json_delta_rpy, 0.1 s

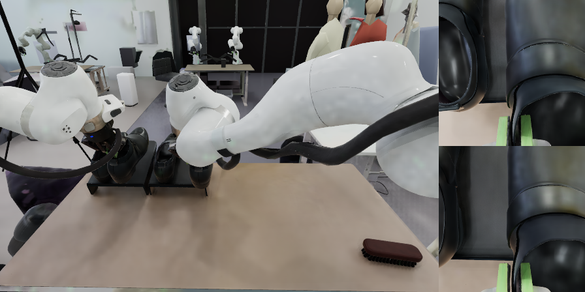R 586 104 178, 47 7 -88, 4 -100 -6, 6. L 576 359 209, 48 6 -88, 3 -100 -6, 7. Camera -101 -7 601, 88 2 -47, 2 -100 0

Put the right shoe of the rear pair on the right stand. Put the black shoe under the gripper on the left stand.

{"right": {"position": {"x": 0.3, "y": 11.2, "z": 0.4}, "grip": 0.00}, "left": {"position": {"x": 4.8, "y": 4.9, "z": -6.9}, "grip": 0.00}}
